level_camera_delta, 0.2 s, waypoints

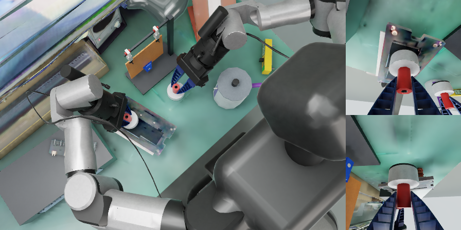R 10 1051 298, -51 76 -40, 62 1 -78, 26. L -145 1053 197, 36 93 -5, 17 -2 98, 25. Camera 1202, 0 98 19, 100 0 0

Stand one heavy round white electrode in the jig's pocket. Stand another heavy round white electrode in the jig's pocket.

R500500500500500500474 L497505495506499496475
